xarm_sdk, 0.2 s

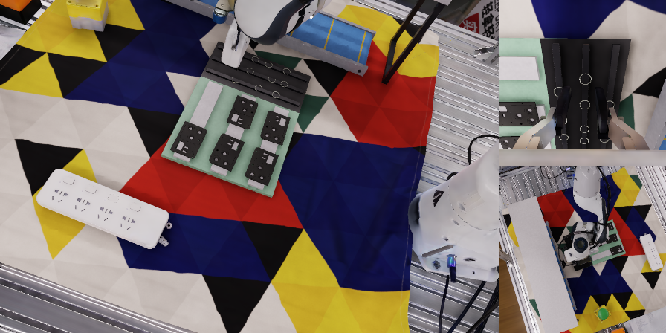R 495 -212 47, 1 0 -100, 1 -100 0, 28. Camera 399 423 743, -1 -49 -87, -94 -30 18
arm.set_servo_cartesian([494.6, -212.0, 46.6, -179.9, -0.4, 0.5])
arm.set_gripper_position(294)

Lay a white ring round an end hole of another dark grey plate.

arm.set_servo_cartesian([505.0, -215.6, 27.9, -180.2, 0.0, 0.5])
arm.set_gripper_position(287)
